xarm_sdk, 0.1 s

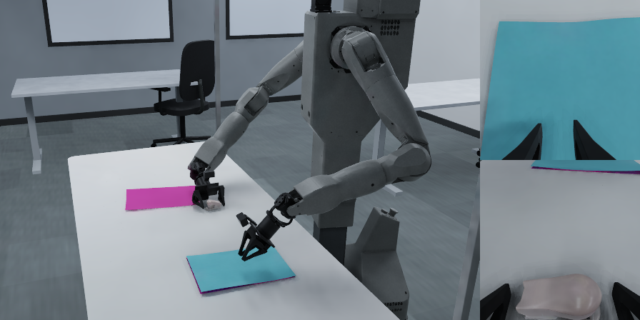R 527 96 18, -27 89 -35, 95 30 2, 87. L 459 564 59, 68 14 -72, 19 -98 0, 27. Base. Camera 621 1898 869, -11 -93 -34, -99 11 0
right.set_servo_cartesian([527.0, 95.9, 18.5, 176.9, -69.2, 110.3])
right.set_gripper_position(824)
left.set_servo_cartesian([458.7, 563.8, 59.0, -179.6, -43.8, 10.8])
left.set_gripper_position(252)
base.move(0.0, 0.0, 0.0)

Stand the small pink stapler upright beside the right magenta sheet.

right.set_servo_cartesian([527.8, 96.4, 22.1, 176.7, -69.3, 110.5])
right.set_gripper_position(834)
left.set_servo_cartesian([458.6, 563.9, 58.9, -179.6, -43.7, 10.8])
left.set_gripper_position(263)
